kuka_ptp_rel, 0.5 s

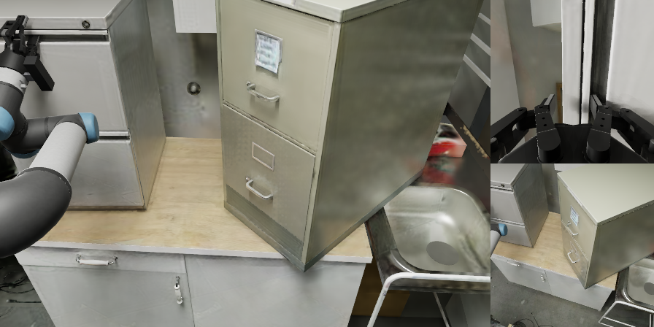R joints -165 -59 71 -216 -101 85, 733 287 654, 91 4 40, 40 2 -92, 50. Camera -208 -288 976, 79 3 -61, 4 -100 0

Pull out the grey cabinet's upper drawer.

PTP_REL {A1 0.08, A2 -0.45, A3 -0.42, A4 0.85, A5 -0.08, A6 -0.03}
